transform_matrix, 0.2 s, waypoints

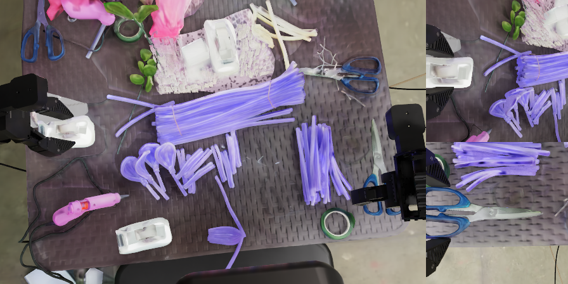R 207 -295 58, 0 0 -100, -2 -100 0, 76. L 390 274 69, -1 -42 -91, -100 0 1, 46. Camera 155 23 1055, 18 -2 -98, -10 -99 0
right matrix: 1.000 -0.017 -0.005 0.207 -0.017 -1.000 -0.004 -0.295 -0.005 0.004 -1.000 0.058; gripper: 0.076
left matrix: 0.003 -1.000 -0.007 0.390 -0.908 0.000 -0.418 0.274 0.418 0.007 -0.908 0.069; gripper: 0.046

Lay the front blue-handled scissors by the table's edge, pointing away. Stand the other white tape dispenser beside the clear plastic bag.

right matrix: 1.000 -0.015 0.000 0.210 -0.015 -1.000 0.000 -0.306 0.000 0.000 -1.000 0.043; gripper: 0.036
left matrix: 0.006 -1.000 0.004 0.386 -0.908 -0.008 -0.420 0.275 0.420 -0.001 -0.908 0.058; gripper: 0.000
